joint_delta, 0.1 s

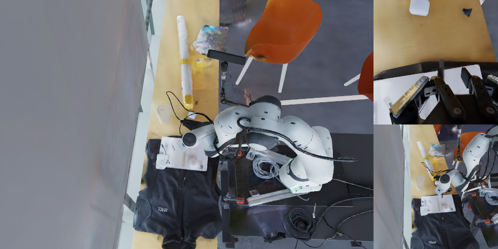R joints -5 43 -11 -115 -43 153 -55, 531 -216 75, -9 -44 -89, -99 16 2, 39. Camera 528 464 1590, 4 -45 -89, -100 -9 0

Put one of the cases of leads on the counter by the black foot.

R490510523527489513443499
